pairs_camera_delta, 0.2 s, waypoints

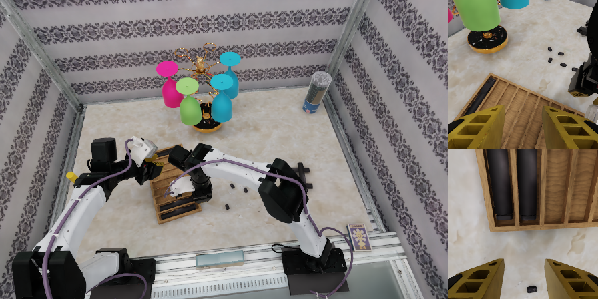R -83 149 922, -8 51 86, -26 -84 48, 37. L -218 38 862, 63 -19 76, 68 61 -41, 34. Camera 933, 0 -53 -85

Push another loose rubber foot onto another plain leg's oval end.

R: position x=+78 y=-12 z=+20 rotation rx=+0.3 ry=+2.4 rz=-0.9 grip=+1 | L: position x=+66 y=+32 z=-10 rotation rx=+1.7 ry=+13.4 rz=+18.9 grip=+1
